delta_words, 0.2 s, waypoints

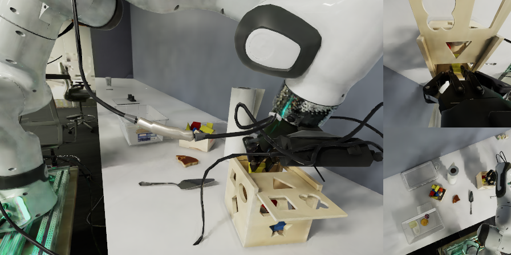R 173 217 399, -8 88 47, -99 -2 -13, 30. Camera 350, 1 31 95, 100 -5 0

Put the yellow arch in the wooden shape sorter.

R right 6 down 10 near 3 tipright 1 close 30
